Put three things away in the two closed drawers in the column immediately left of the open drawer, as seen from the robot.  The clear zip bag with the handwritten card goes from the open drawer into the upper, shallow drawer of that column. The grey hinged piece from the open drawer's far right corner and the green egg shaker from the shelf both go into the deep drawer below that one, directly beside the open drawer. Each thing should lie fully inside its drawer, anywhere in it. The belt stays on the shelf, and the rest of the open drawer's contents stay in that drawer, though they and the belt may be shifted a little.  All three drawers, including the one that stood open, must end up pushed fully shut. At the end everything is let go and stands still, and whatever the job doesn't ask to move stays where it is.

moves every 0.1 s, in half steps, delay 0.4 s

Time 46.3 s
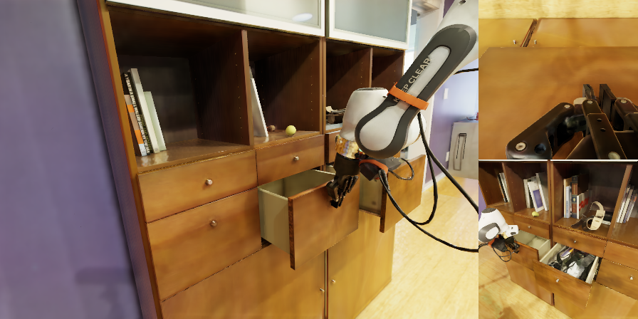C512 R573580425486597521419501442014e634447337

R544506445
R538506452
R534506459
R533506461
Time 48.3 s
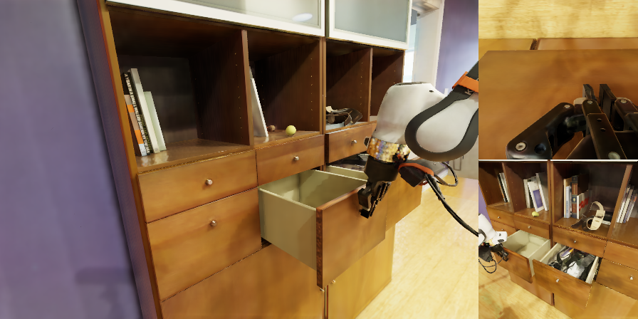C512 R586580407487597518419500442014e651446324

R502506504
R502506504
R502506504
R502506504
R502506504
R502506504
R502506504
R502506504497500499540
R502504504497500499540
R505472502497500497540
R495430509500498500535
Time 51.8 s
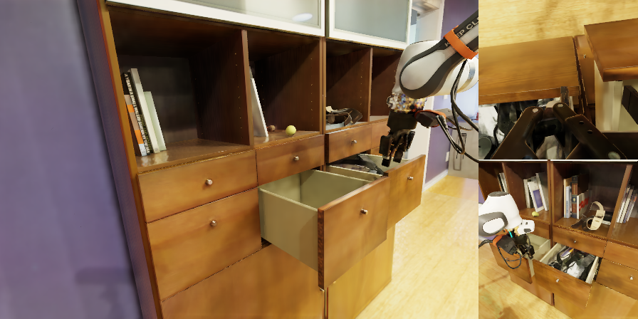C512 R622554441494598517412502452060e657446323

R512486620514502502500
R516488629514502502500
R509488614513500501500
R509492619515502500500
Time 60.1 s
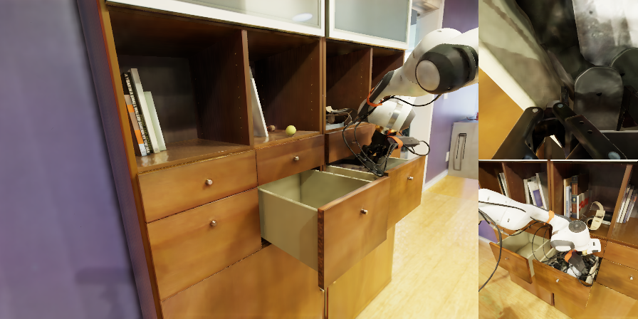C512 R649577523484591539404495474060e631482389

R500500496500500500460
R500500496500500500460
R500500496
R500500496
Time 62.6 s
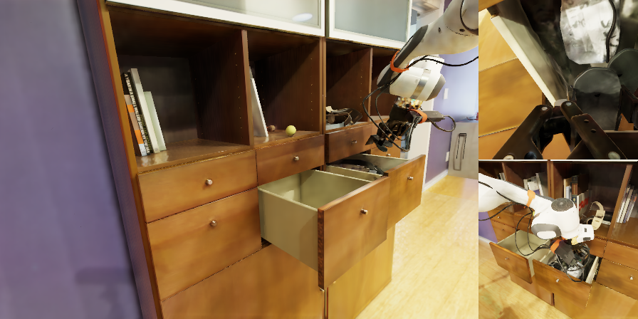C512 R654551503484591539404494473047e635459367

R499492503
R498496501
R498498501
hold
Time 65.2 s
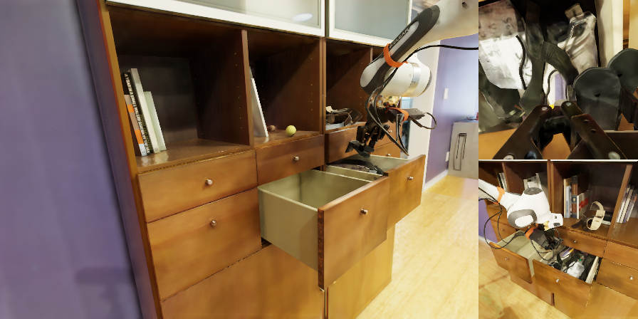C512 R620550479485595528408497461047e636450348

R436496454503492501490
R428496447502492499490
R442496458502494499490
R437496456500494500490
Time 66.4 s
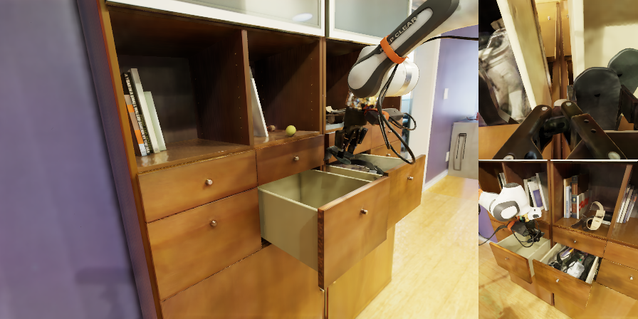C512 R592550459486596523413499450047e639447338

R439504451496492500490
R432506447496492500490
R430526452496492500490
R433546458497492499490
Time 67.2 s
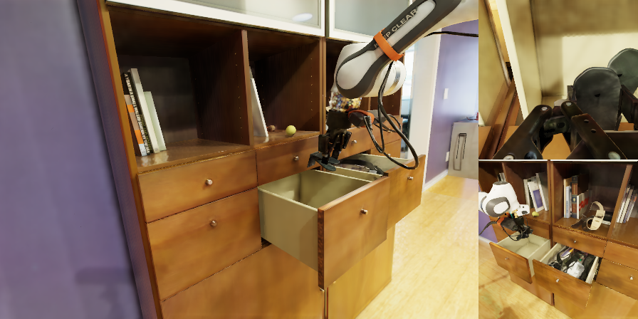C512 R573551444486597518418498443047e637446336

R476608526
R475612528
R475612533
R478584529
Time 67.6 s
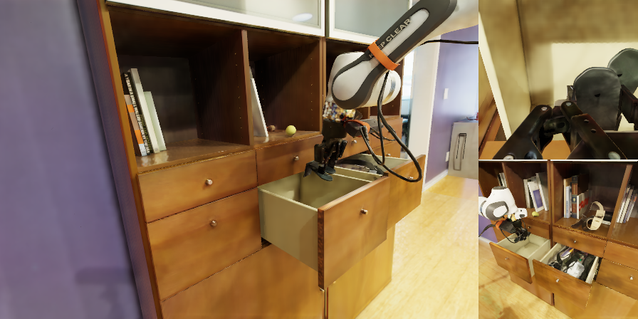C512 R569558441487598517419499442047e634447338

R478582534
R477582541
R473590547
R479574547
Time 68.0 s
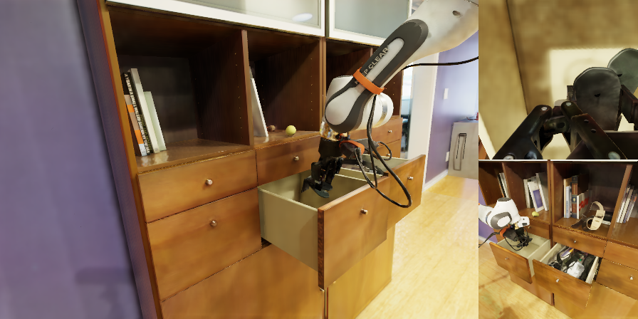C512 R567573443487598517418499443047e626450344

R482582543
R484582538
R486580533
R488576532
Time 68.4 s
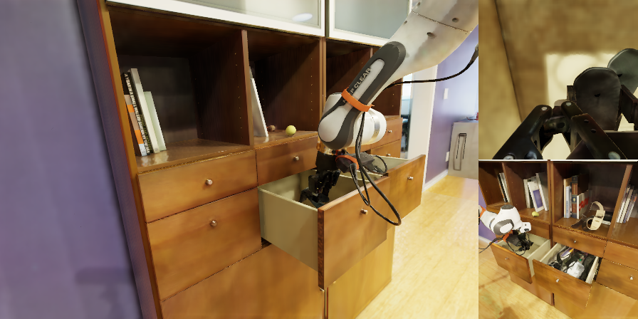C512 R565584445487598516418499443047e619453350

R489562529
R491552528
R492544526
R493538523
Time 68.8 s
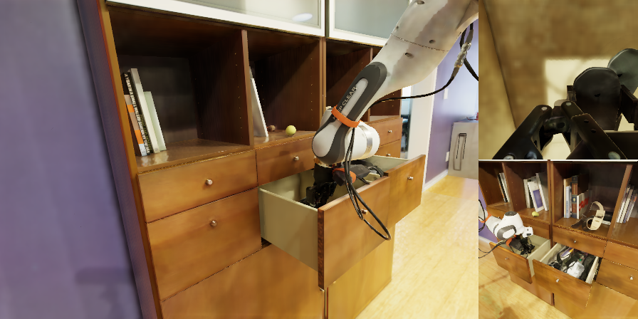C512 R564594447487598516418499442047e614458356

R494534520
R496534520
R496532520
R496534520
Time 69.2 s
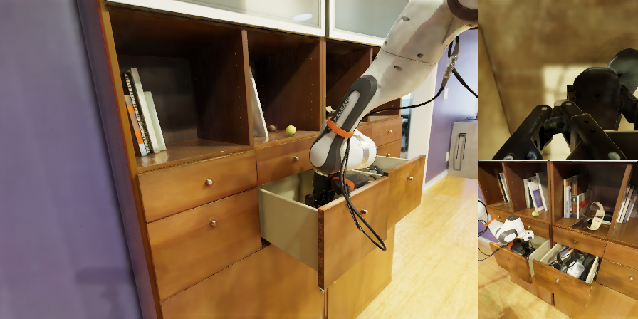C512 R563600447487598516418499442047e611461360

R496530520
R494524520
R494518520
R494514520
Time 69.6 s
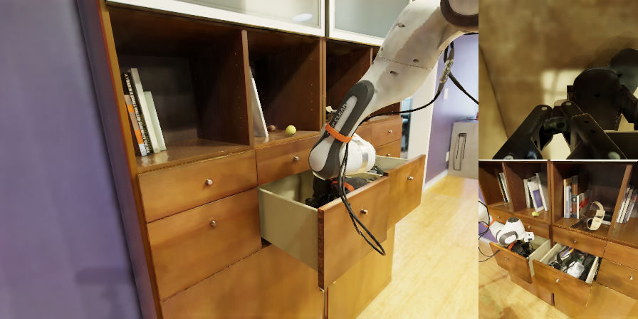C512 R564603447487598516418499442047e610463361

R496512520
R496514520
R498514516
R499512512
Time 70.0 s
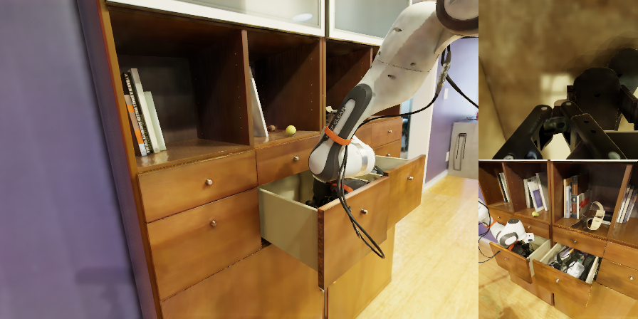C512 R563605448487598516418499442047e609464362

R499506507
hold
hold
R500500496
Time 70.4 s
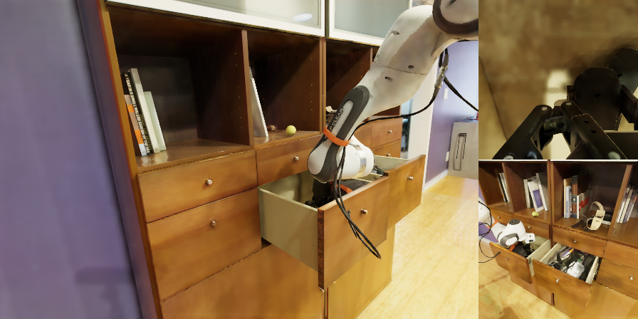C512 R563606449486597517418498442047e609465364

R500500496
R500500496
R500500496
R500500496
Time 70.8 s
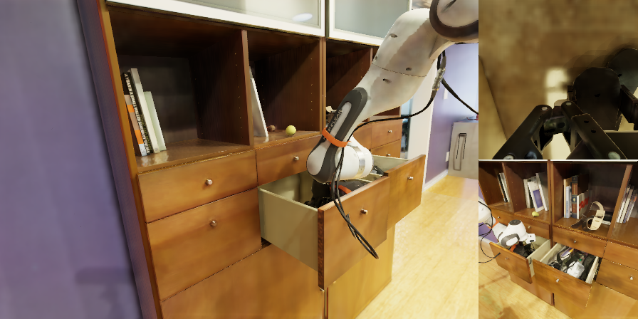C512 R563607450485597518419498442047e609466365

R500500496
R500500496
R500500496
R500500496500500500515
R500500496500500500515
R501468497500500500515
R503436497500500500508
R504390498
R506350495
R510326493
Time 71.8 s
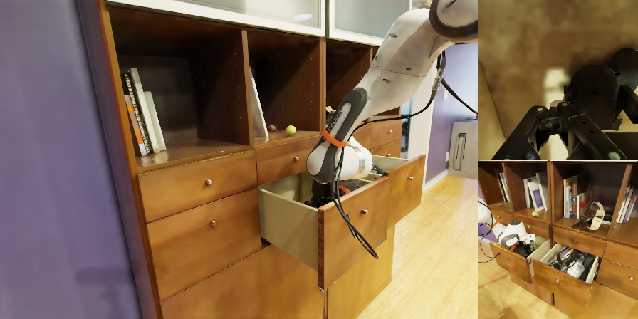C512 R563607450485597518419498442058e609465364

R516316491
R538330501499502503500
R559346513502500504500
R578384527504498505500
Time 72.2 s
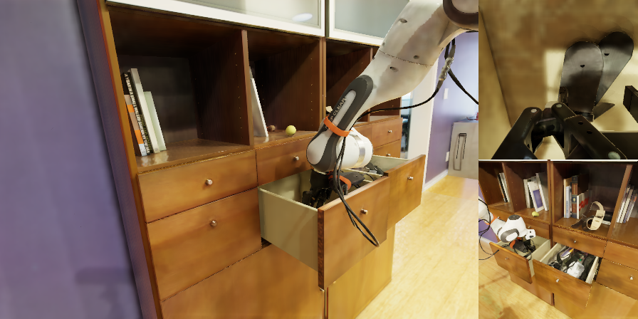C512 R561595452485597518419499441062e612461360

R588416535506496504500
R592438540506494504500
R571462525503496503500
R566466525502496505500
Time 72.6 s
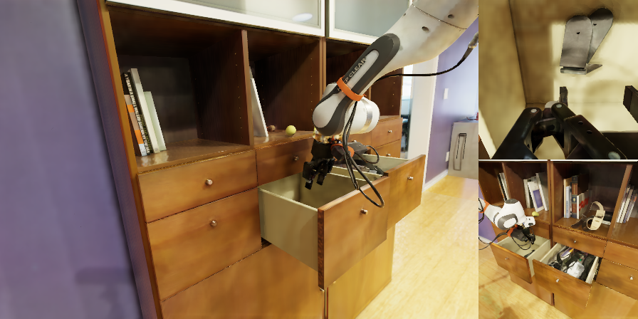C512 R564571454482596519419497441062e622453350

R564462526503494507500
R575454535504494509500
R563458529503496507500
R565454532505496506500
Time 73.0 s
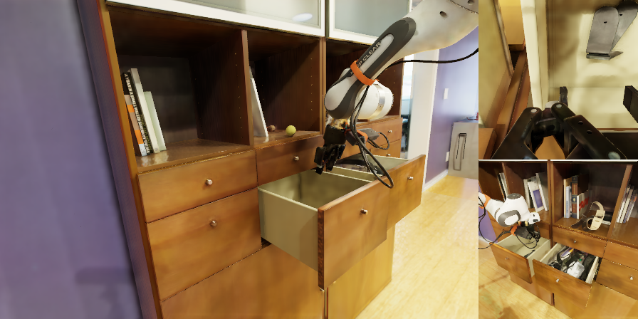C512 R575563461480595523420498439062e628450348

R564450535506494508500
R570448543507492510500
R559456533503494507500
R563454538503494507500
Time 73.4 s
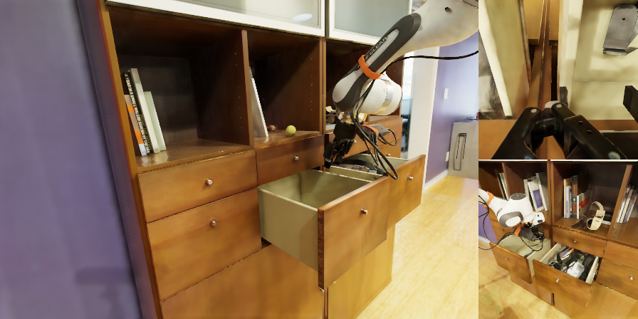C512 R584559466476594525422497438062e630450347

R564452539506494508500
R569448546507494510500
R558456536505494506500
R561456538505494506500
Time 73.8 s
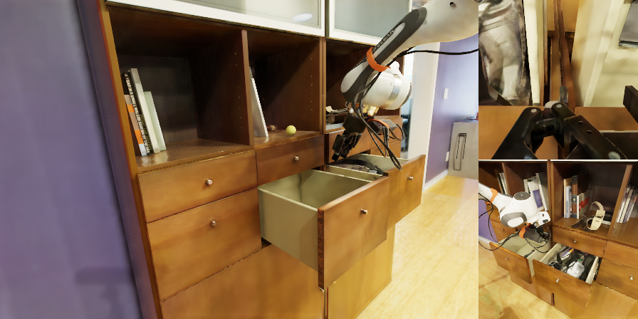C512 R593554472472592528423496436062e633450347

R561456543506494508500
R569452550507494510500
R558462542505496506500
R562464547505494506500
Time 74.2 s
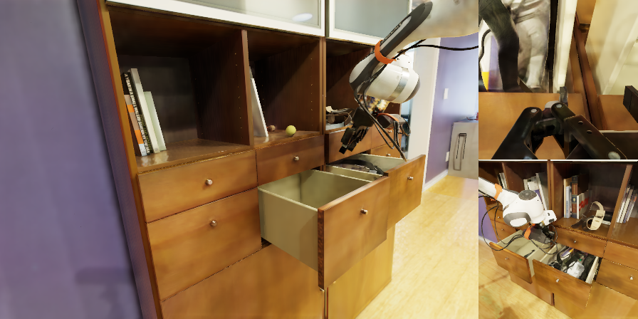C512 R602549477468590531425496434062e635450348

R562464551507494506500
R570460559508494507500
R560468550504496505500
R562468551504494505500
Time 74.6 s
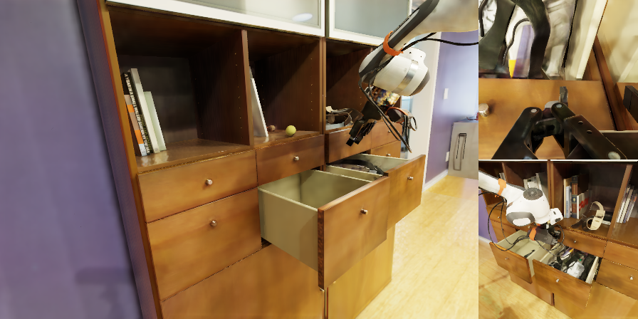C512 R610543483464587534426495433062e637450349

R564466555507494506500
R572460562508494507500
R562468551507494506500
R565466552507494506500
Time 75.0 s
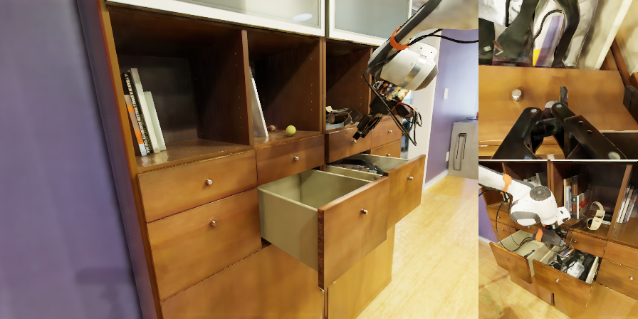C512 R619539488460584536428495431062e638451351

R566464554507494506500
R573460560507494506500
R560468552506496504500
R566466554506496504500
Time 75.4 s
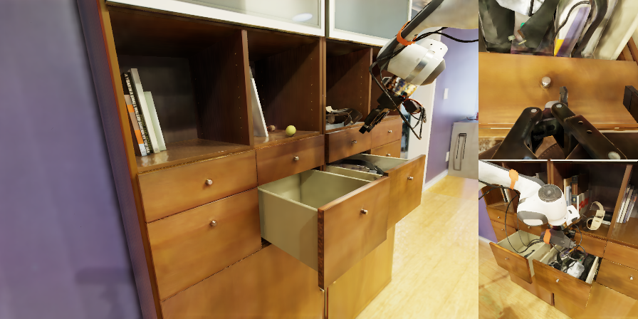C512 R627534495457581539429496430062e639452355

R567466556507494506500
R573460561508494507500
R562468551507494506500
R558466562509494505500
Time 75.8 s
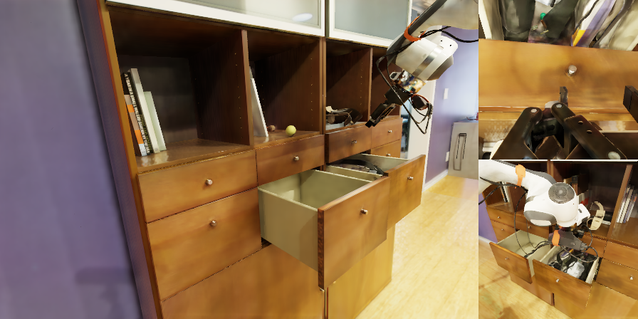C512 R636529501453578541430496428062e640454360

R552464571509494505500
R547462580510492507500
R530464587511492506500
R515472587511492506500
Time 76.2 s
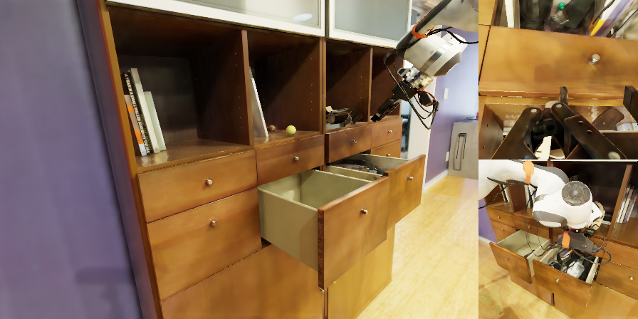C512 R644524507450575543432496427062e642458365

R502478582510494507500
R495482572509494505500
R498486554505494502500
R497486543503496503500
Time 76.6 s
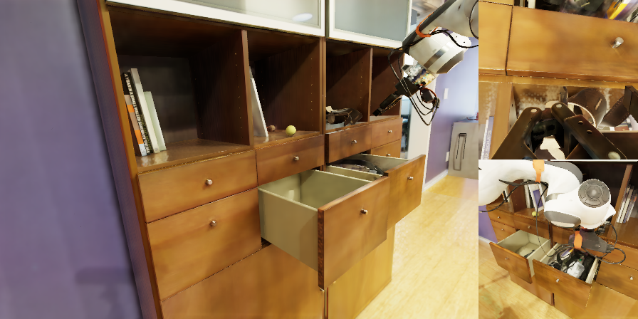C512 R650519516446570546433498425062e645463373

R497486537
R496486530502498504500
R495488528
R495488524502498504500
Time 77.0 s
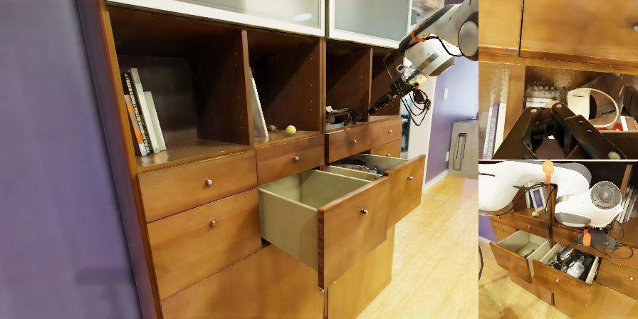C512 R648518525443567548435499424062e646469380

R495488524
R497490523
R498490521
R502492514
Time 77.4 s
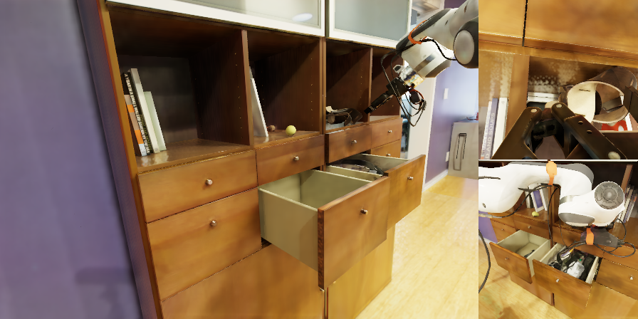C512 R646517528442565549436501423062e647472382

R504492509
R505492506
R506490504
R506490504
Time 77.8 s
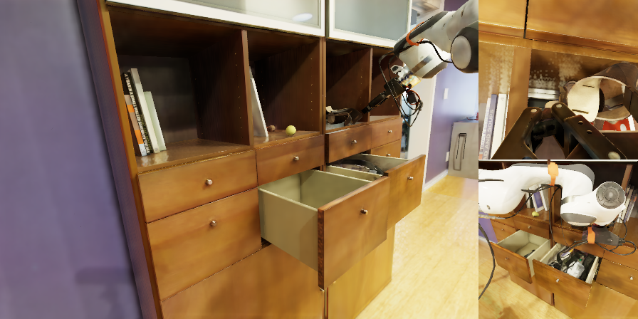C512 R645517531441565549437501423062e647474384

R506492504
R504496505
R502500504
hold
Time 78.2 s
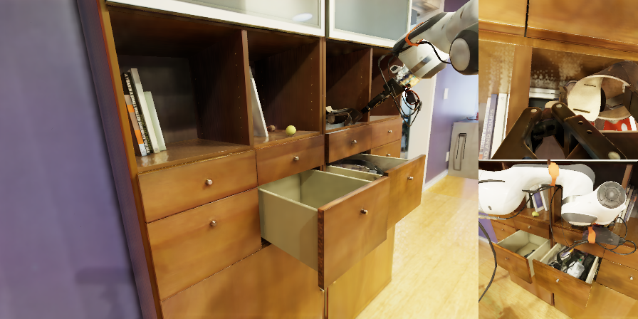C512 R645516531441564549437501423062e647475385

hold
hold
hold
hold
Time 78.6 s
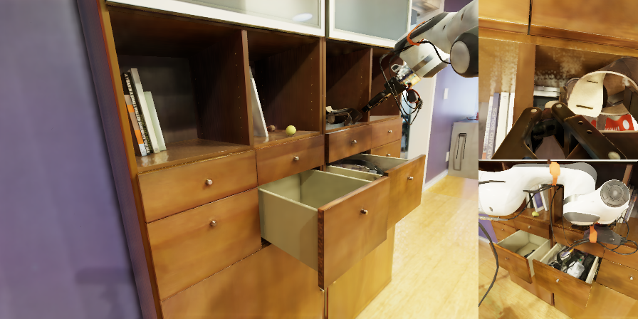C512 R646515532441564549437500423062e648476386

R500500496
R500500496
R500500496
R500500496
R516494471497504499500
R531488447494506496500
R532486444495506498500
R523482420494510496500
R509482402492512497500
R499488409492512497500
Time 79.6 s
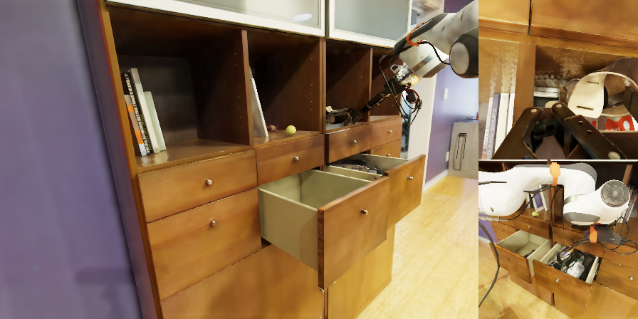C512 R646516532441565548436500423062e648476385

R470492408492512497500
R447500410493512494500
R435506413493514494500
R426508413493514494500
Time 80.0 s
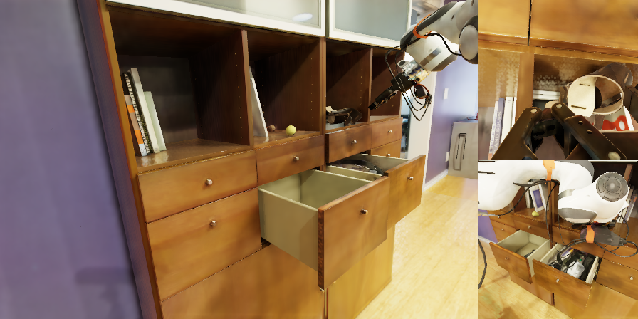C512 R650513524444568548434499425062e648469379

R423508412492514497500
R425510411492514497500
R425510411494514496500
R425510411494514496500
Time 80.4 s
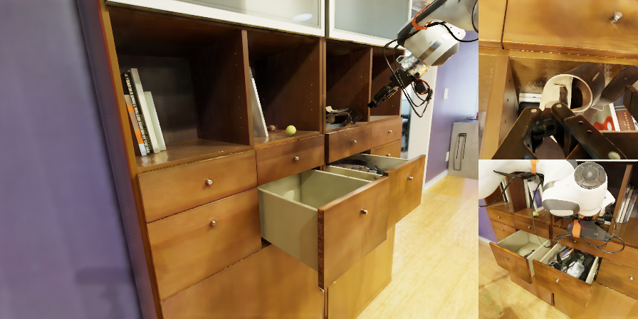C512 R643511516448571548430498428062e644460369

R423508412494512496500
R421508412494512496500
R422506414496512495500
R424506413497512497500
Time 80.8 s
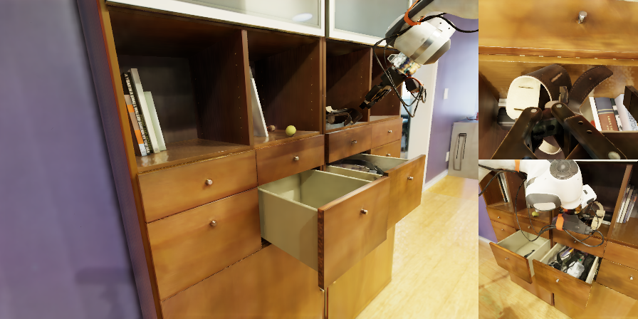C512 R631511507453574548426497432062e640454359

R424508413497514497500
R425508415497514497500
R426508417497514497500
R426508417497512497500
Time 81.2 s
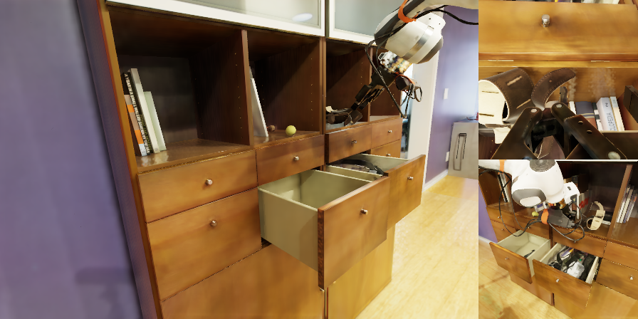C512 R619511498458577547423497436062e640450349

R427508419497512497500
R427508421498512496500
R427508421498512496500
R426508422498512496500
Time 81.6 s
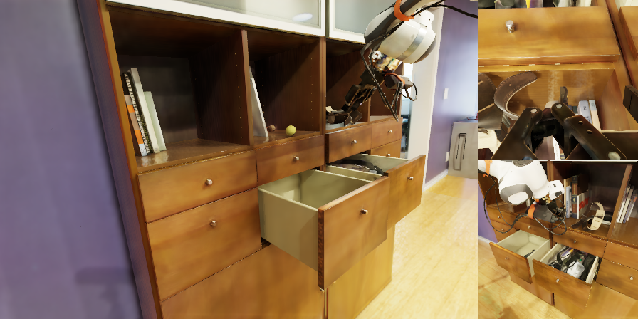C512 R607511489462580548419497441062e640447341

R426506423498512496500
R425506426498514496500
R425506431499514498500
R424508433501516497500
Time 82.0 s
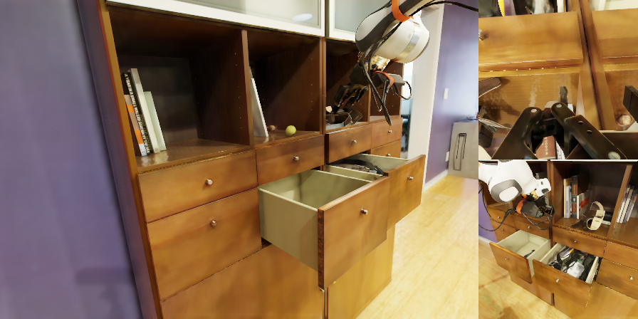C512 R594511480467582547416498446062e640446335

R451508450502512499500
R449510459504514500500
R445510465507518501500
R430510466509522500500
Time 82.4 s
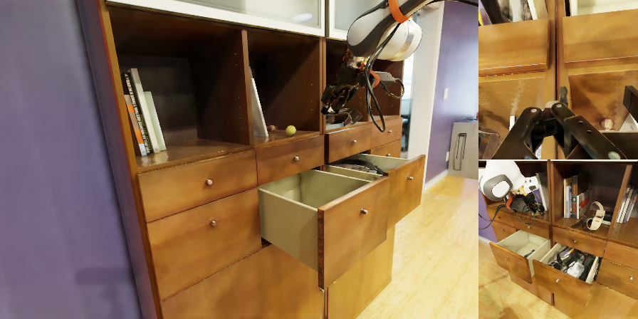C512 R582511472473584548413499452062e640445330

R446512472507518501500
R444512481509518505500
R449514494511520506500
R448516501513520505500
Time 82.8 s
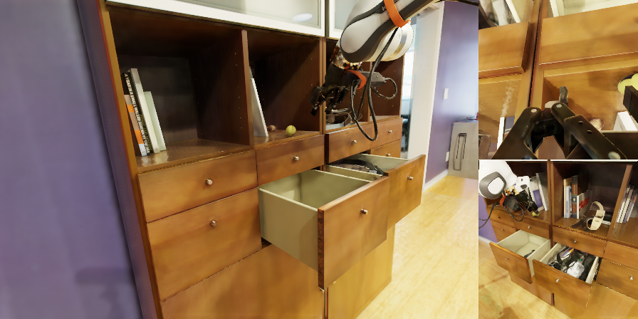C512 R572511466477583551409501459062e639445328

R449518503511518504500
R453516503509514505500
R460512509509512505500
R468506512507510506500
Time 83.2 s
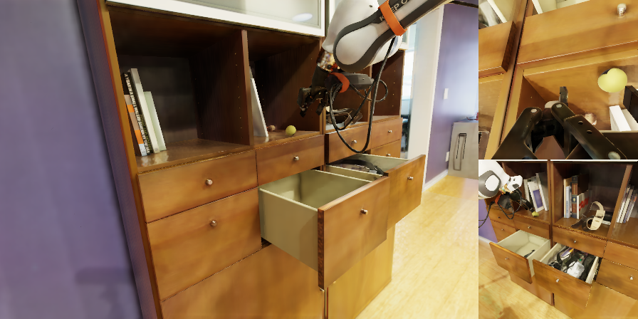C512 R562511463482580557405501468062e637445328

R472506515506508504500
R473506514506506504500
R474506511506506504500
R474506510506504504500
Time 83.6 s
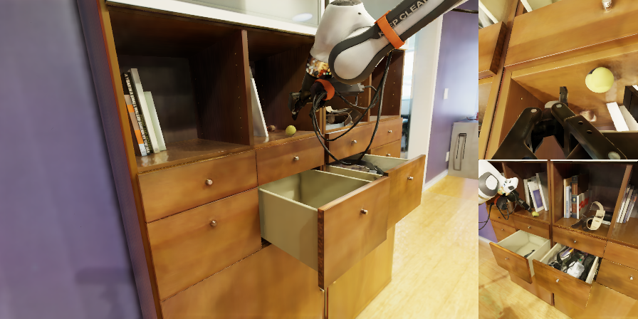C512 R556513462486578562403502476062e634446330

R475506509504504505500
R482506508
R486506508
R490506507
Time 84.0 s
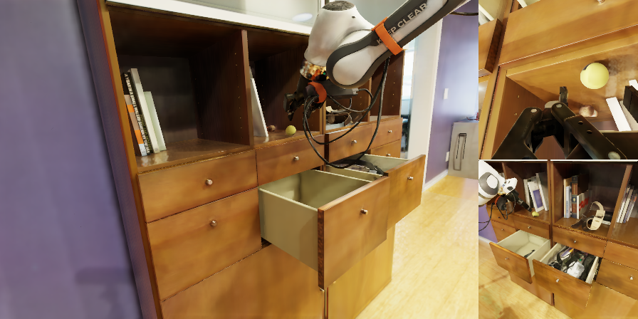C512 R553513464488575564402501480062e633446332

R492506506
R493506503
R493506503
R493506503
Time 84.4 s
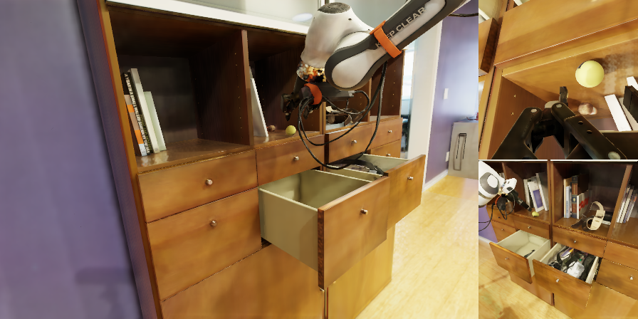C512 R551513464488574566402500483062e632446333

R495504502
R496502502
hold
hold
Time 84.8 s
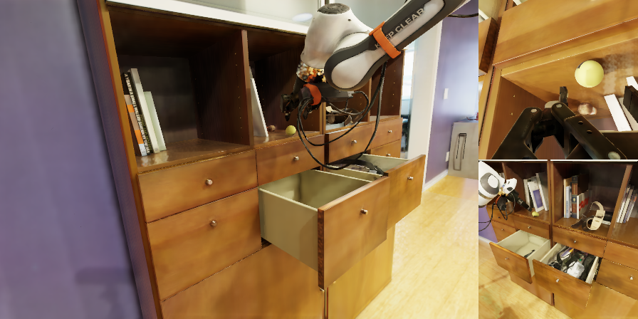C512 R550513464488574566402500482062e632446333

hold
hold
hold
hold
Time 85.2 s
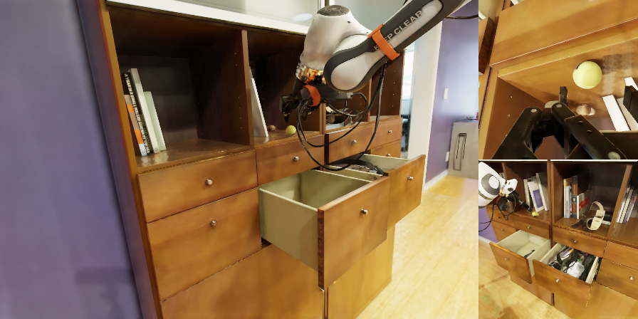C512 R550514465487574566402499482062e632446334

R499516512
R496530526
R493542538
R491546543
R488542542
R488534536
R490522526
R492516521
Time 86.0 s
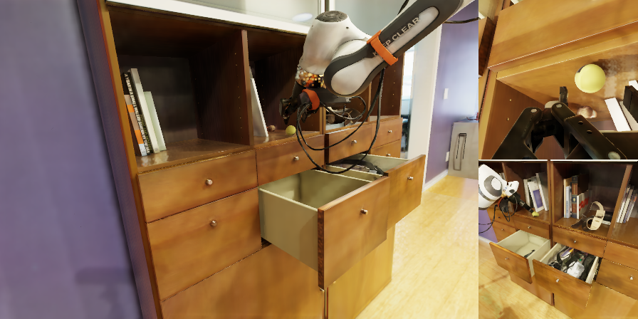C512 R550517467488574566402500482062e631447337

R495512518
R497512517
R497514517
R497516519
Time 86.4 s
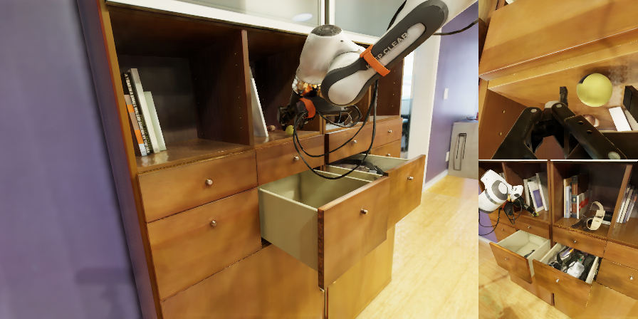C512 R549523472488574566402500482062e629449343

R497514517
R498510514
R500504509
R501502506
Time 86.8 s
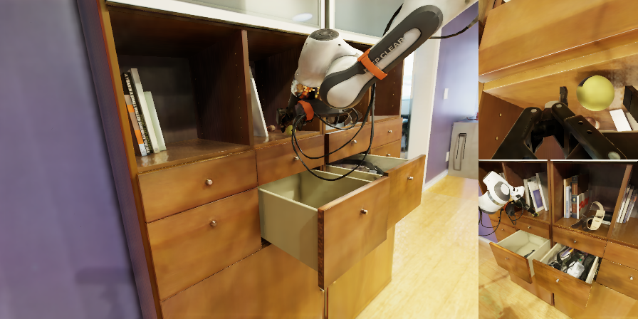C512 R548524474488574566402500482062e629449345

R502500504
R502500504
hold
hold
